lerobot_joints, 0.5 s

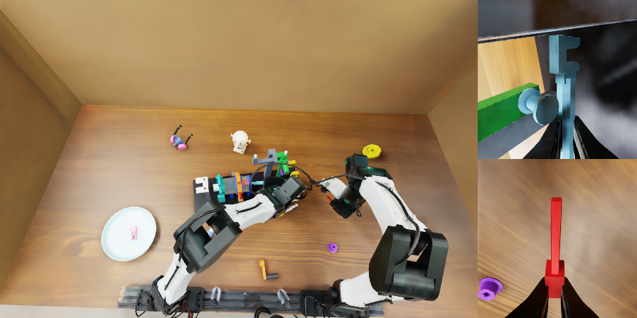R joints -8 96 65 -60 6 -46, 278 -304 75, -5 -8 -100, 61 -79 3, 11. L joints -49 122 77 -13 -33 52, 385 -69 48, 71 0 -71, -71 2 -71, 11. Camera 12 40 895, 49 1 -87, 3 -100 0
{"right_j1.pos": -8.1, "right_j2.pos": 96.5, "right_j3.pos": 64.8, "right_j4.pos": -59.8, "right_j5.pos": 5.7, "right_j6.pos": -46.5, "right_grip.pos": 12, "left_j1.pos": -48.7, "left_j2.pos": 121.8, "left_j3.pos": 77.4, "left_j4.pos": -13.5, "left_j5.pos": -33.4, "left_j6.pos": 52.1, "left_grip.pos": 12}

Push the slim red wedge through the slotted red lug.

{"right_j1.pos": -7.1, "right_j2.pos": 99.0, "right_j3.pos": 72.0, "right_j4.pos": -57.5, "right_j5.pos": -15.8, "right_j6.pos": -35.8, "right_grip.pos": 0, "left_j1.pos": -48.7, "left_j2.pos": 121.8, "left_j3.pos": 77.4, "left_j4.pos": -13.5, "left_j5.pos": -33.4, "left_j6.pos": 52.0, "left_grip.pos": 0}
